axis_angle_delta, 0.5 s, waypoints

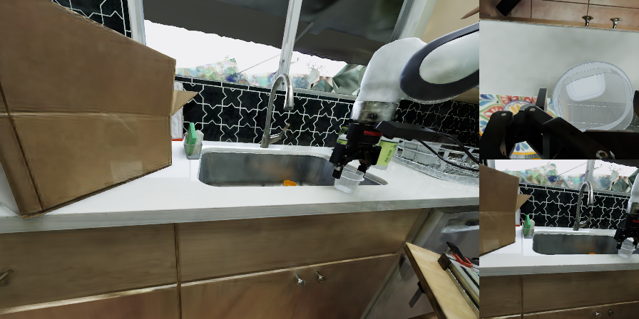R 110 407 42, 0 -1 -100, -73 68 0, 88. Camera -431 472 212, 81 49 -33, 55 -83 10

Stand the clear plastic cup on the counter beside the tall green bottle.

position: 0.0 -0.1 0.2; rotation: 0.96 -0.27 -0.03 0.3
